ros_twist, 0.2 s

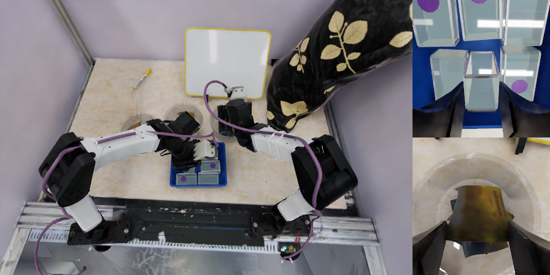R 380 -168 93, 82 6 -57, 8 -100 1, 71. L 217 9 60, -3 -41 -91, -100 4 1, 38. Camera -123 -47 864, 49 -2 -87, -5 -100 0

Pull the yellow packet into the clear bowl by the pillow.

right_twist: {linear: {x: -0.011, y: 0.002, z: 0.020}, angular: {x: 0.01, y: 0.00, z: 0.04}}
right_gripper: {position: 0.087}
left_twist: {linear: {x: -0.004, y: 0.004, z: 0.036}, angular: {x: 0.00, y: 0.00, z: 0.00}}
left_gripper: {position: 0.063}
